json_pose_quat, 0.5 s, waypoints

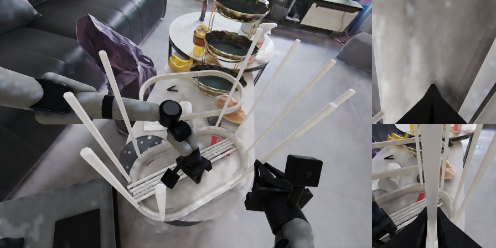R 619 12 227, 32 87 -37, 94 -34 1, 10. L 523 62 15, 19 -49 -85, -37 77 -52, 0. Camera 382 -58 565, 25 52 -82, 95 -28 11
{"right": {"position": [0.619, 0.012, 0.227], "rotation": [0.318, -0.677, -0.478, -0.460], "gripper": 0.010}, "left": {"position": [0.523, 0.062, 0.015], "rotation": [0.041, -0.209, 0.939, -0.270], "gripper": 0.000}}

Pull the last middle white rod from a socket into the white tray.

{"right": {"position": [0.620, 0.017, 0.246], "rotation": [0.315, -0.676, -0.482, -0.460], "gripper": 0.006}, "left": {"position": [0.521, 0.064, 0.012], "rotation": [0.037, -0.208, 0.942, -0.262]}}
